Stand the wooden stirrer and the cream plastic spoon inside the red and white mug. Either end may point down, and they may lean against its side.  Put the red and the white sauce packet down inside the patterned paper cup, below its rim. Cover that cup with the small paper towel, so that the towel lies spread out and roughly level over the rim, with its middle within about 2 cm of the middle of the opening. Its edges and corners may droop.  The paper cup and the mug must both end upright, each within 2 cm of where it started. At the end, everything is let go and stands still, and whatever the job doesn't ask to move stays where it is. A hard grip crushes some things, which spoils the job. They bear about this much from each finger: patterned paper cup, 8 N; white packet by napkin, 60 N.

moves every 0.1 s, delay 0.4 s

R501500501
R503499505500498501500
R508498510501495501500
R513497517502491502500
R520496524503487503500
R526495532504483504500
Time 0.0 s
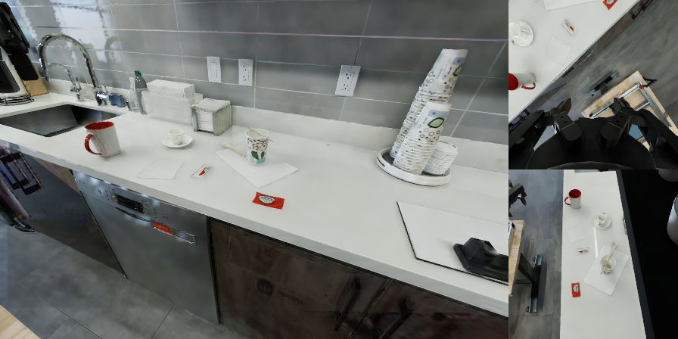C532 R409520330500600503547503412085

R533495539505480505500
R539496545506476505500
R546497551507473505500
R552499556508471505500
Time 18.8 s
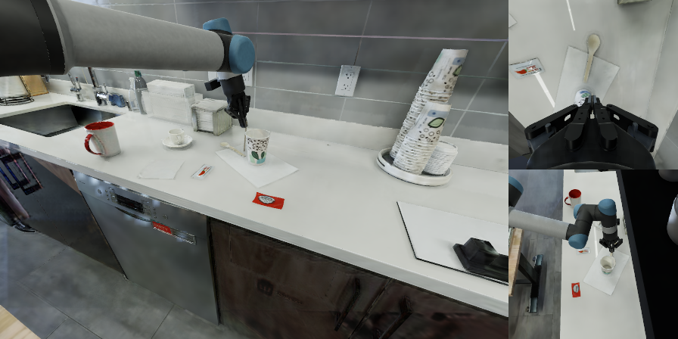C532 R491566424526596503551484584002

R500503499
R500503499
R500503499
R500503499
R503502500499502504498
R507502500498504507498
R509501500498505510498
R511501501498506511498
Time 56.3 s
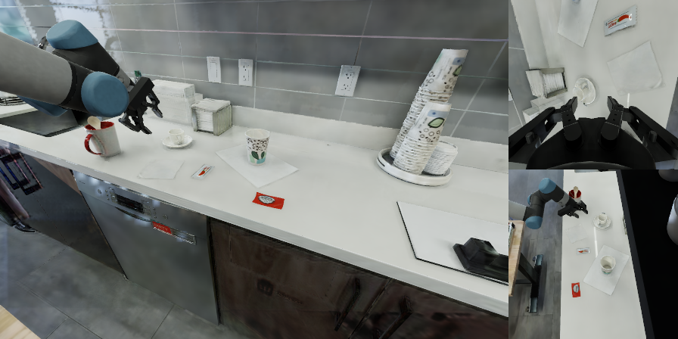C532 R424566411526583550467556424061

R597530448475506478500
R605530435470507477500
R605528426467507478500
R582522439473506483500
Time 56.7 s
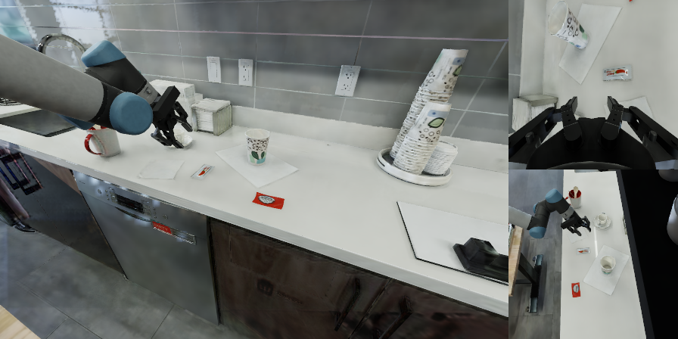C532 R450574402545582534475549416061

R581521432470506483500
R575518430470506485500
R569516429470507487500
R560513435472506489500
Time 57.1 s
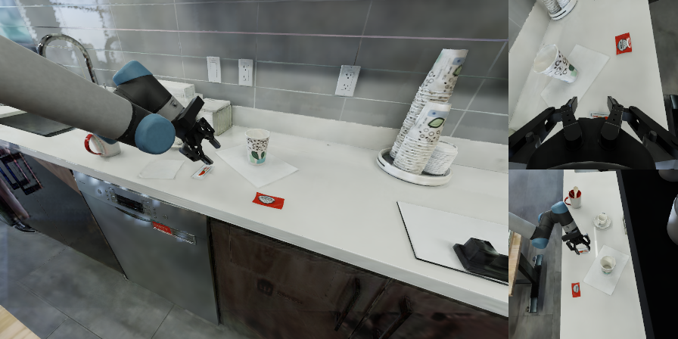C532 R475581386562577511477531408061

R544510448478505492500
R528508465485504495500
R516506480491502497500
R508505490495501499500
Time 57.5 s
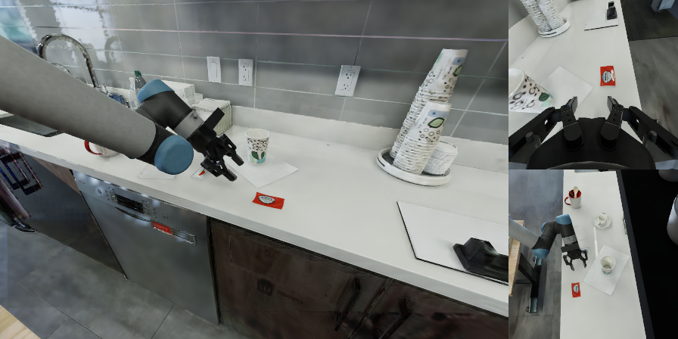C532 R492584370571569490475511404061

R504505495
R501504498
R500504499
R500504499
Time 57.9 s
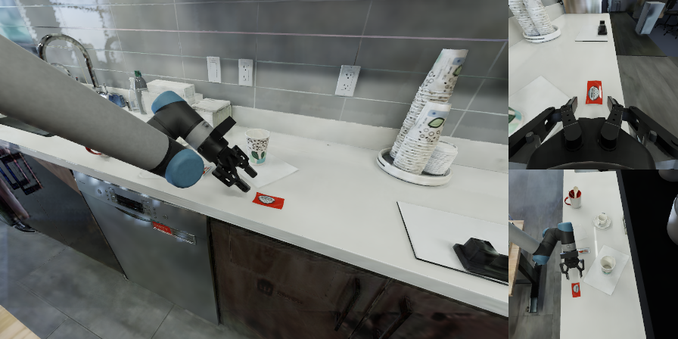C532 R499585362574564480473501404061

R500503500
hold
hold
hold
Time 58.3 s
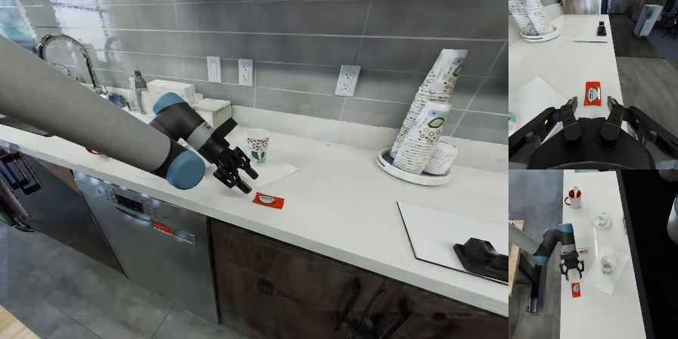C532 R500586361574564479473500404061

hold
hold
R502504499501501500500
R505510498
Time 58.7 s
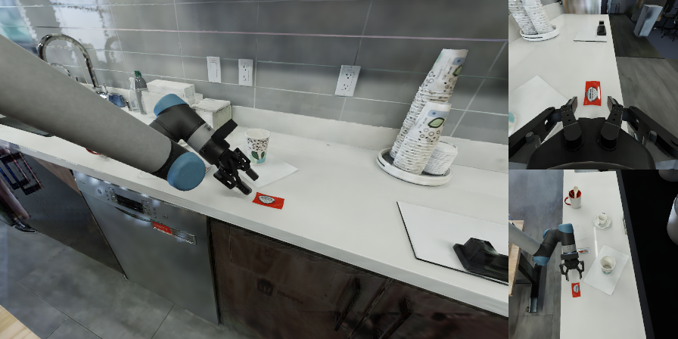C532 R500586361574564479473500404061

R507515498501502500500
R509518497
R510519497500502500500
R509517497
R507514498
R506512498
R504508499
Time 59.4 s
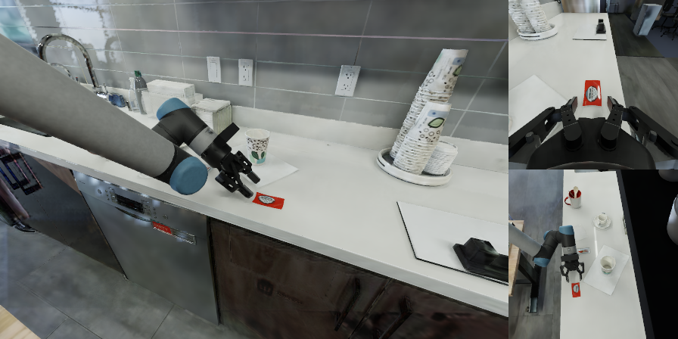C532 R501590361573564478471500404061

R503506499
R502504500
R501502500
hold
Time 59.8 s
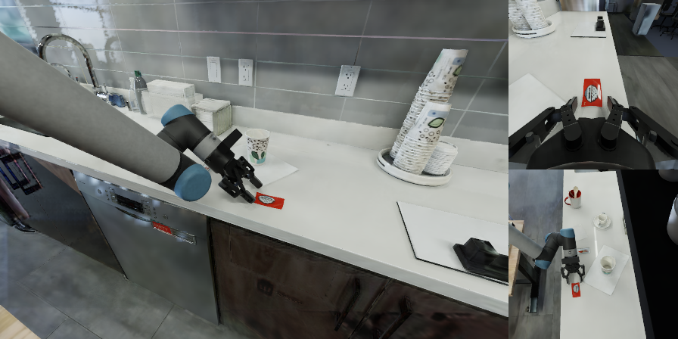C532 R503593360573564478471500404061

hold
R501500500500501500460
R502500500500501500460
R501500500500500500460
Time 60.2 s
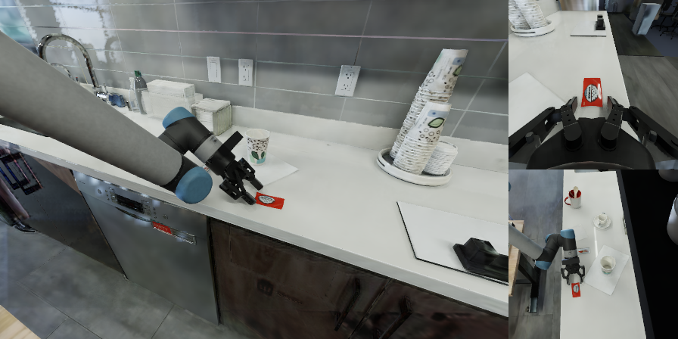C532 R503594360573564477471500404061

R501499500
R499498500500500500460
R498496500500500500460
R496492501501501501460
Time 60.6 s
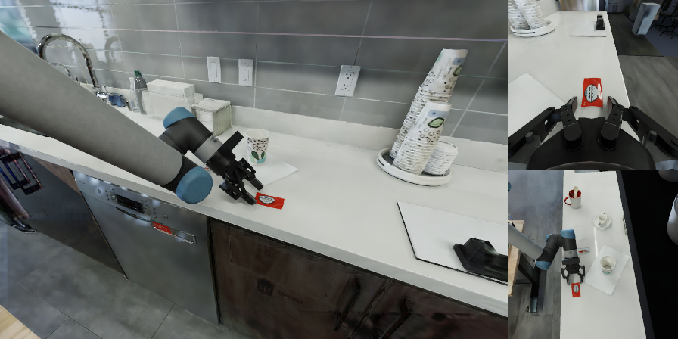C532 R503594360573564477470500405047

R494487501503501501460
R493484502510504504490
R492483503517507507490
R491483504522509510490
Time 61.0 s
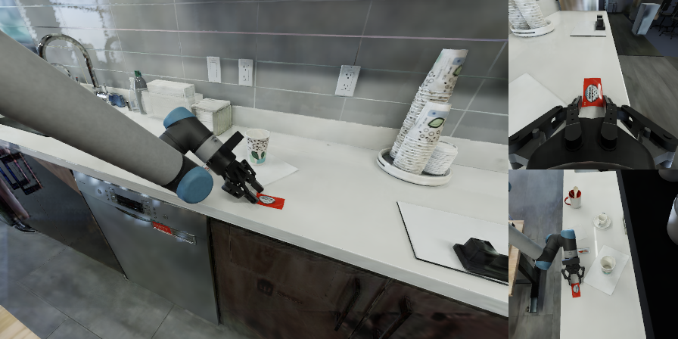C532 R503594360573564477470500405042

R491484503526511512490
R491484503526511512490
R491485502526511512490
R493488501519508509490
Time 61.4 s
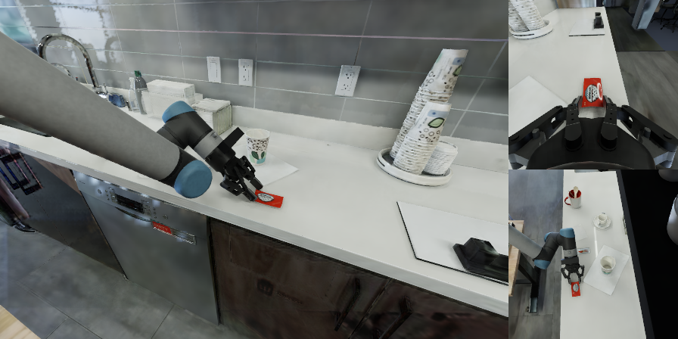C532 R502591361570569480466507406042

R495491501513506506490
R496494500507503503490
R497496500504502502490
R498497499
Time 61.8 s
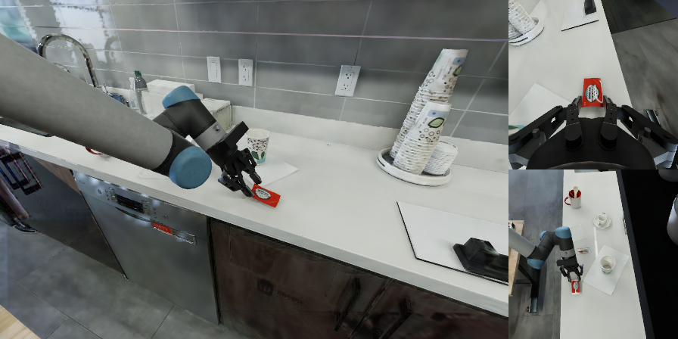C532 R500588361561579490457523413042

R498497499
R498498499
R499498499
hold
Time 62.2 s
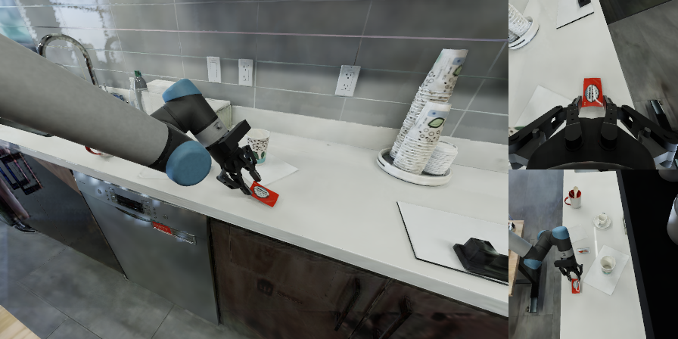C532 R500587362558581493453526416042

hold
R501499504501500500490
R505494515506503503490
R509486531512506507490
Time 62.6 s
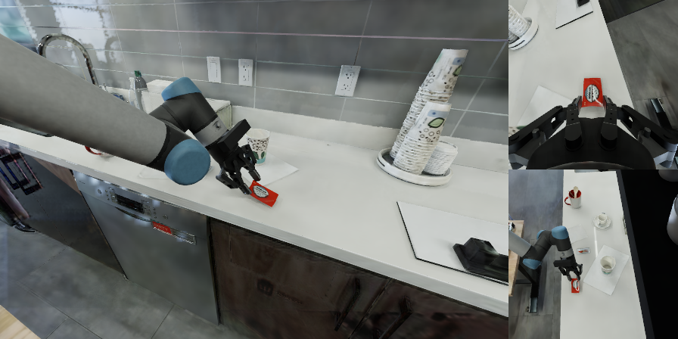C532 R500587361558581494453527416042

R512474549520511512490
R514461565527516517490
R512447577532521522490
R508433582535526527490
R501421582536529531490
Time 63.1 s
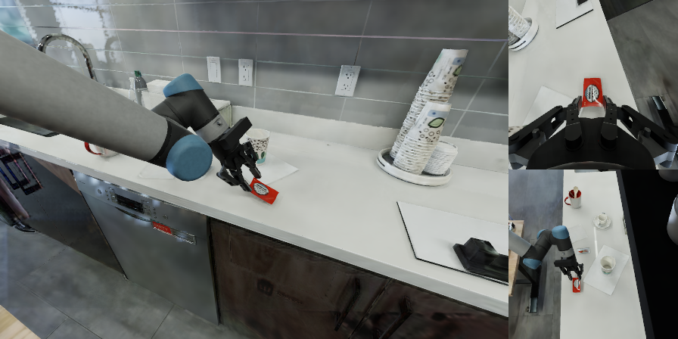C532 R501584365555583497450531419042

R494413578534530534490
R488409569531530534490
R484412559527527533490
R482422546522523529490
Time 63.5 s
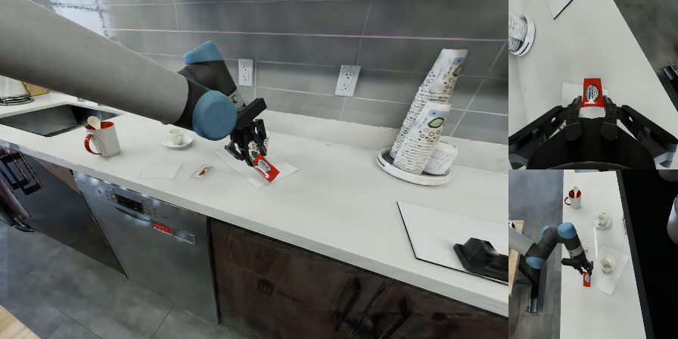C532 R503571384540591513430539440042

R485441533516518522490
R490462521510512515490
R495479513505507509490
R498491507502503505490
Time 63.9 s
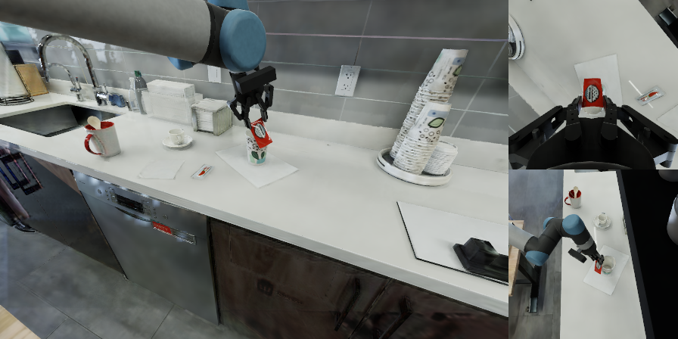C532 R500549400519593530410529468042

R500498504
R501502503
R502503502
R502504502
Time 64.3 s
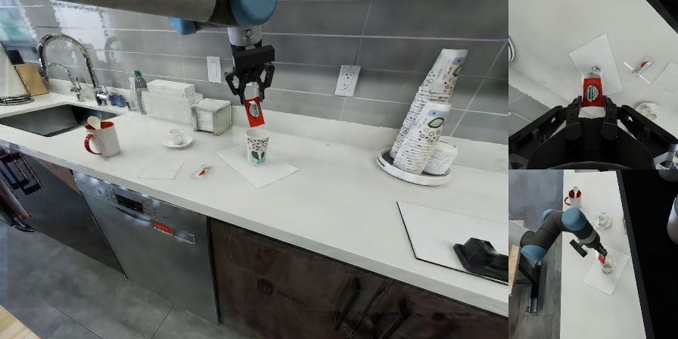C532 R498539404511593536404520479042

R502503502
R501502501
hold
hold
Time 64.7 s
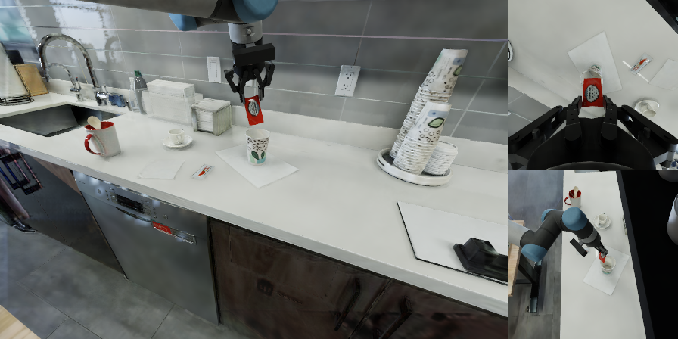C532 R498539405510593536404519480042

hold
hold
R501501505501501501490
R503503511502502503490
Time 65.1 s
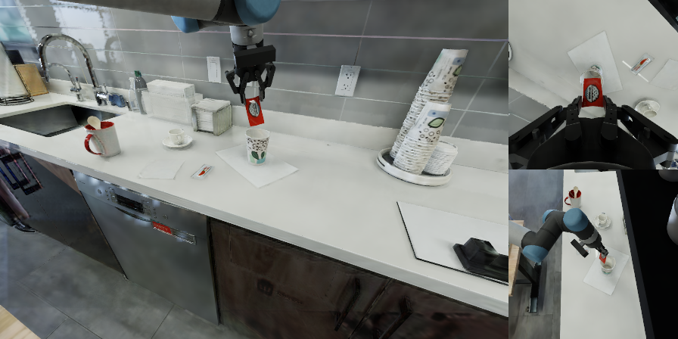C532 R498539405510593536404518480042

R504504514503503504490
R505509515503504505490
R505513515503504505490
R505517514503504505490
R505519513504504506490
R504517511503504505490
R504518508503504505490
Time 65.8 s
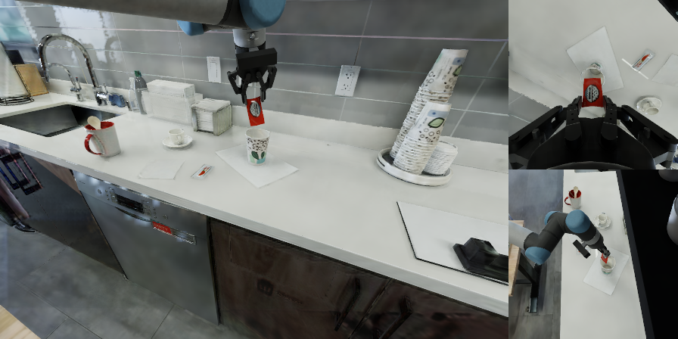C532 R499541408508592538403516483042

R504520505503504505490
R504522503503504505490
R504525502503504506490
R504526501504504506490
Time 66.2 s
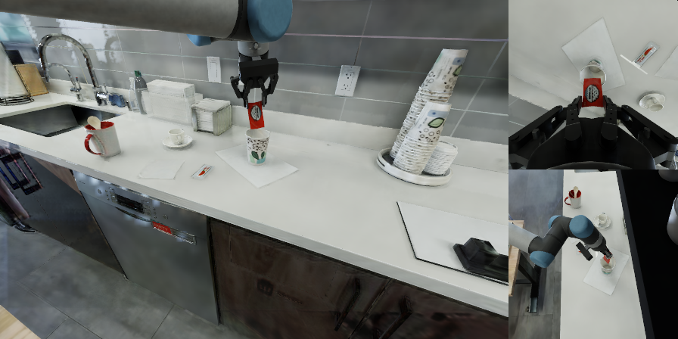C532 R500545411506591540402512486042

R504526501504505506490
R504526501504505506490
R504526501503505506490
R503521500502504505490
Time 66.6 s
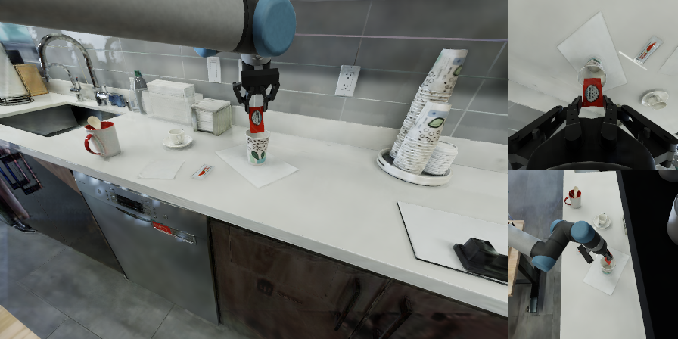C532 R501550412503591542401508489042

R502521500502503504490
R502522500501502503490
R501524499
R501525499501501502490
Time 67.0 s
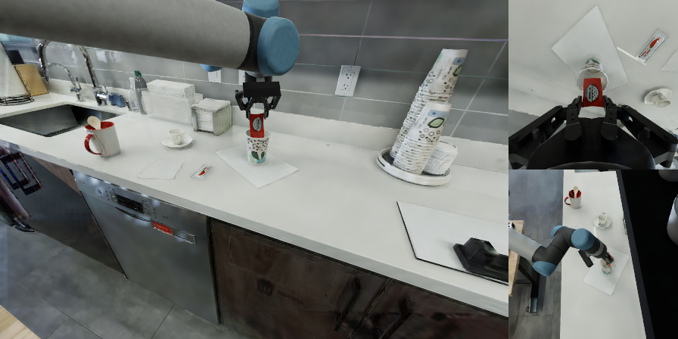C532 R502555412501589545400504494042

R501526499
R501527499501501502490
R501524499
R501520499
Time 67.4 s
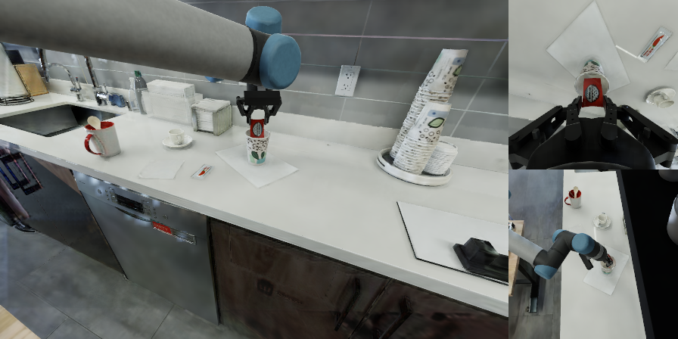C532 R503560412500589546400502495042

R500517499
R500512499
R500509499
R500506499500501501514
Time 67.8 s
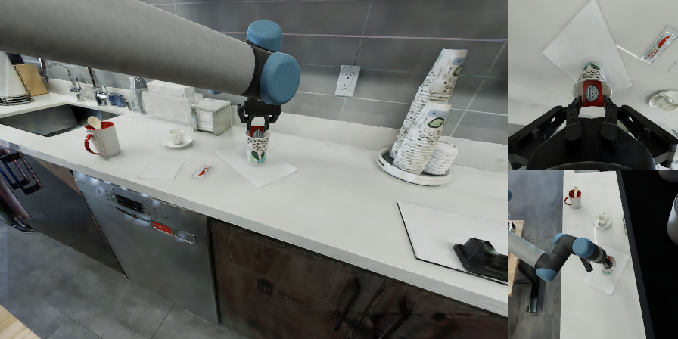C532 R503566412499588547400501496042

R500503499
R500496500
R499489500
R499484500
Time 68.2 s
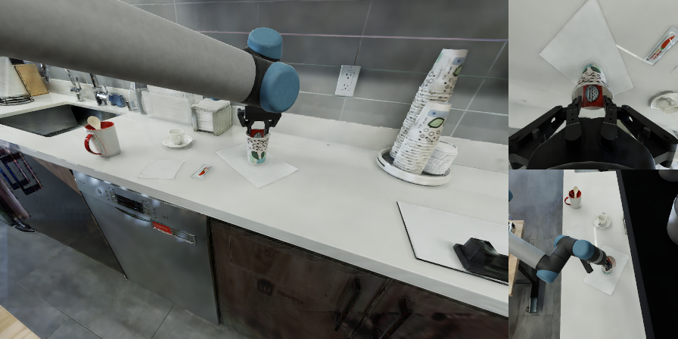C532 R503568412499588547400501496042

R495481499497501501489
R490479498494502502489
R485478497491503504489
R482477497489504504490
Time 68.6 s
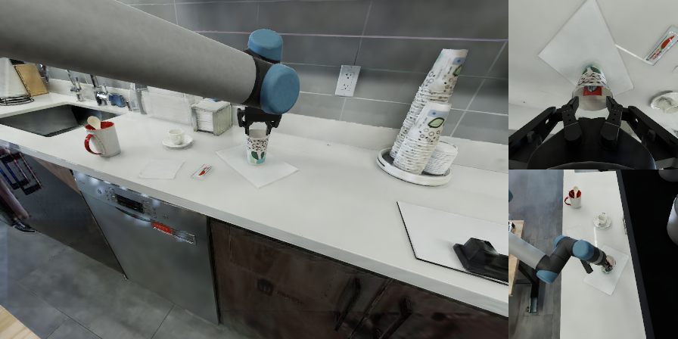C532 R503568412498588547400500497056

R479477497487504505500
R478477496487504505500
R477477496486504505500
R478479496486504505500
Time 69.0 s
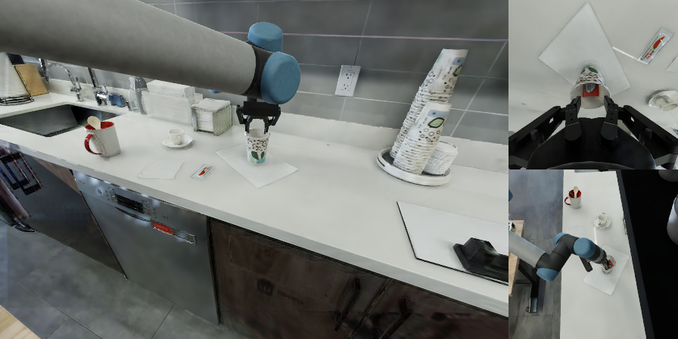C532 R501565411496591542400497499045

R478480496486504505511
R478481496486504505511
R477482496486505506511
R477483497486505506511
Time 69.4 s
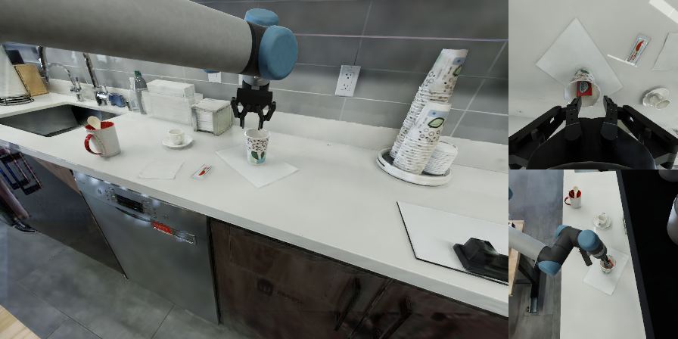C532 R496561410493595531400492503045

R477483497486505506500
R477483497486504506500
R477483496486504506500
R477483496486504506500
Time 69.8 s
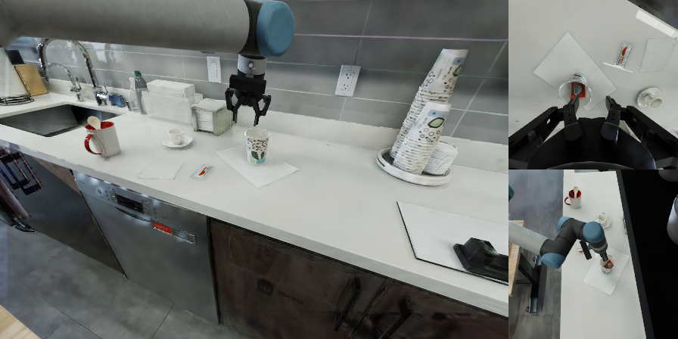C532 R491557409490597520401488509056

R480485496488504505500
R482486497489503504500
R487489498492502503500
R491492499495501502500
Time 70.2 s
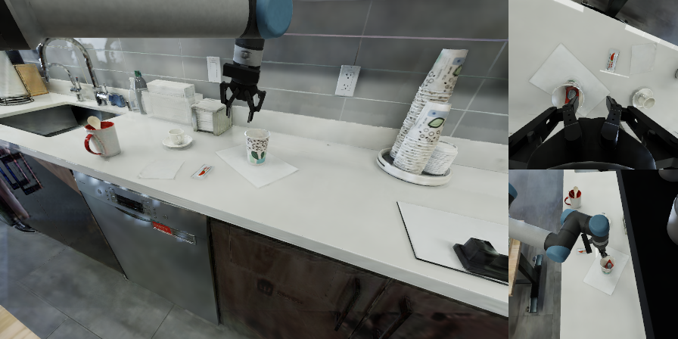C532 R486554408485598510402483514056

R494494500
R496496501
R497497501
R497497501
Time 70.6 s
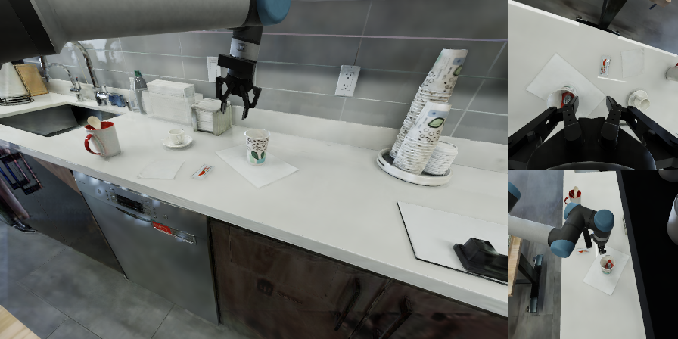C532 R483552407481598502404481519056

R498497501
R499498501
hold
hold
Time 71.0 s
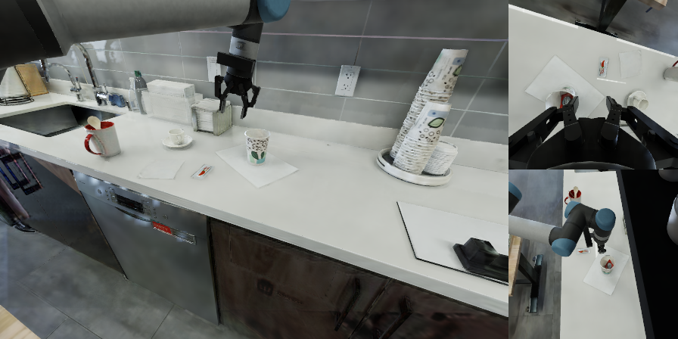C532 R482551407481598501404481519056

hold
R494514499494501501500
R478544497480504503500
R458580492462506503500
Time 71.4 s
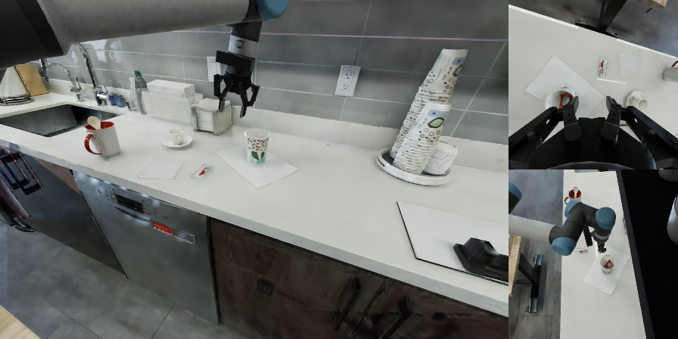C532 R482551407481598501404481519056

R440606486447506501500
R448589487454505500500
R447586484452502496500
R457567485461500495500
R469547489472499496500
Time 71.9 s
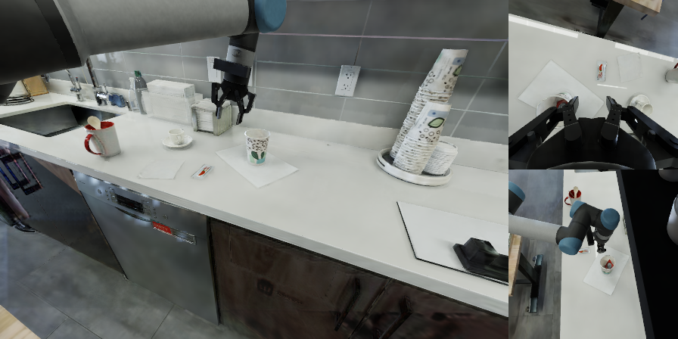C532 R475563406478596482405483526056

R480529493482499497500
R489516496490499498500
R495508498495500499500
R498504499
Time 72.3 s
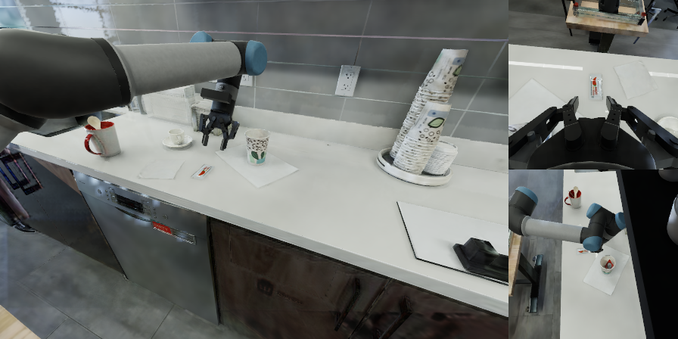C532 R463583403479583448405496531056

R500502499
hold
hold
hold
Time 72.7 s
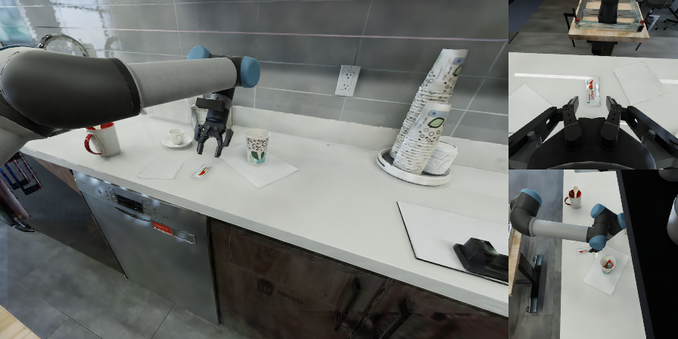C532 R461586402481579442405500531056

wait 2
R500505498
R499511497
R499516495
R499517494
R499516494
R499512495
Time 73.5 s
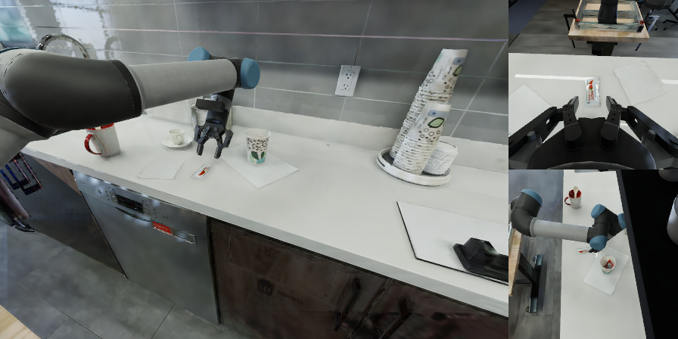C532 R460588402481578441405500531056

R499508496
R500505496
R500503497
R501501498
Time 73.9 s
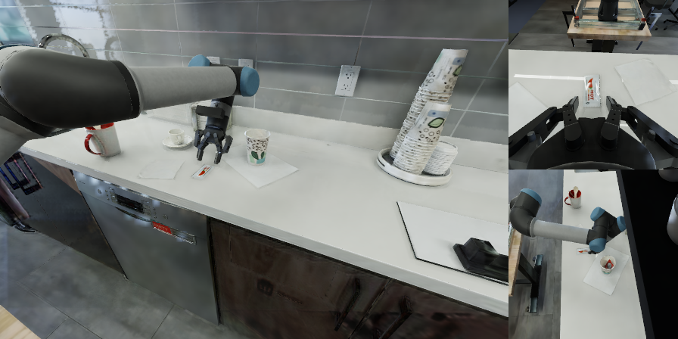C532 R460593400481578441405500531056

R501499499
R501497499
R501497499
R501497499
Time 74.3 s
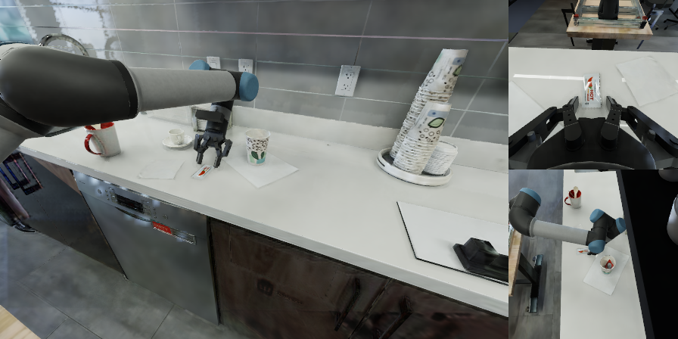C532 R460595400481578441405500531056

R501497499500500500460
R501497498500500500460
R501497498500500500460
R501497499
R500500500500500500460
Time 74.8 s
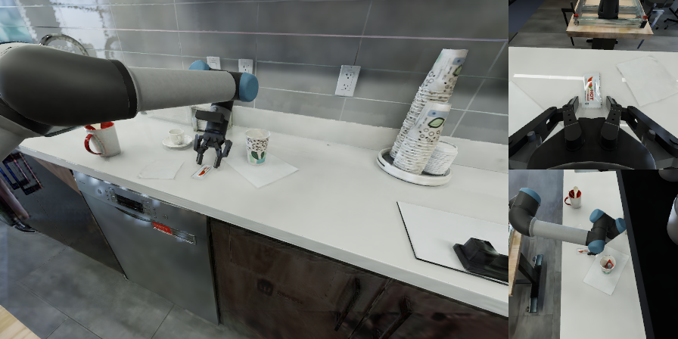C532 R460595400481578441405500531056

R500500500500500500461
R500501500500500500461
R500501500500500500461
R500498500
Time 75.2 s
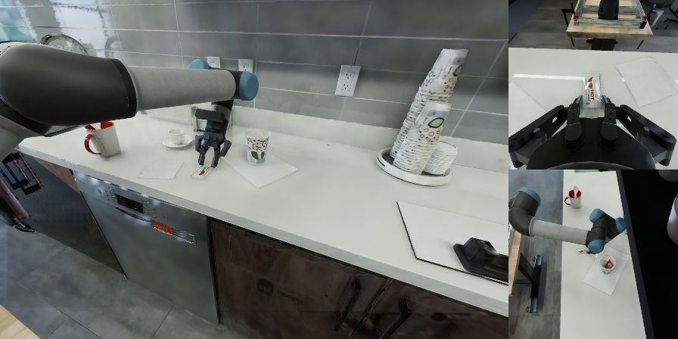C532 R460594400481579441405500531039

R501494501
R502489503
R502484505
R503481506
R503479507
R502483506
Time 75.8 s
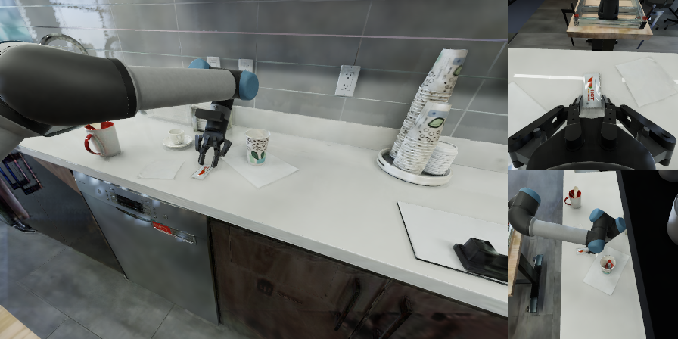C532 R460593400481579441405500531039

R501489505
R500494503
R499498502
hold
